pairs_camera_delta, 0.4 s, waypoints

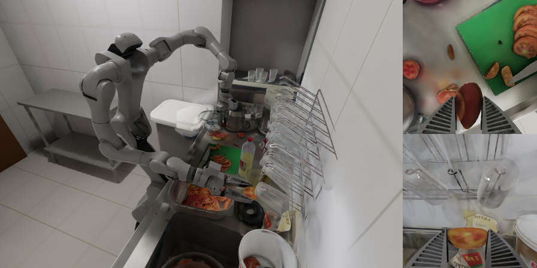R 199 247 820, 95 30 -6, -23 56 -79, 66. L 150 -71 1361, -1 83 56, -74 38 -56, 44. Camera 878, 0 -83 -56

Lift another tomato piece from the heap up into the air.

R: position x=+10 y=+28 z=-41 rotation rx=+0.2 ry=+0.2 rz=+0.1 grip=-5 | L: position x=-6 y=-43 z=-29 rotation rx=+0.2 ry=-4.5 rz=-3.6 grip=-2
